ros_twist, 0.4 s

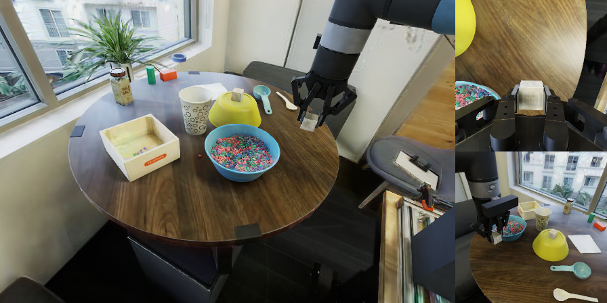R 458 28 132, 0 0 -100, -98 -19 0, 28. Camera 422 509 396, 33 -67 -67, -85 -51 9

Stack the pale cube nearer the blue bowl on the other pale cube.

twist: {linear: {x: 0.251, y: -0.083, z: 0.020}, angular: {x: 0.00, y: 0.00, z: 0.05}}
gripper: {position: 0.000}
